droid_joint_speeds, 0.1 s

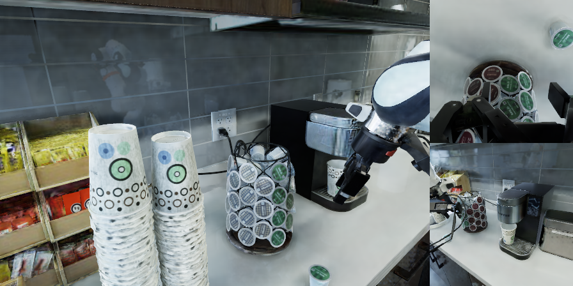R joints -23 -35 15 -154 29 137 -58, 437 -30 203, 35 14 -93, -48 87 -5, 69. Camera 147 495 514, 80 -51 -32, -54 -84 -4

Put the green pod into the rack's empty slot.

[0.07, 0.10, 0.24, 0.01, -0.10, -0.14, 0.12, 0.21]
